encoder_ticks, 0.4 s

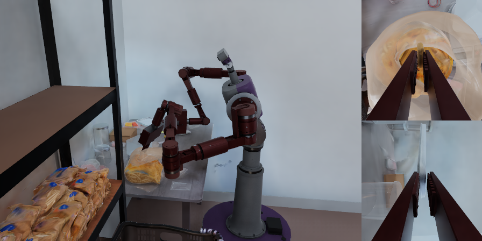R joints 21 76 95 116 -35 -114 -110, 570 -217 166, 95 30 4, -4 -1 100, 9. L joints -16 59 -11 -113 -65 88 -62, 591 201 160, 40 -13 -91, -30 -95 0, 6. Base. Camera 189 1731 900, 12 -93 -34, -99 -13 0
2283,2913,3132,3366,1652,755,801,9,1869,2714,1918,761,1304,3049,1346,6,0,0,2048

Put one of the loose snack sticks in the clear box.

2283,2913,3132,3366,1652,755,801,0,1860,2727,1904,766,1282,3073,1346,4,0,0,2048
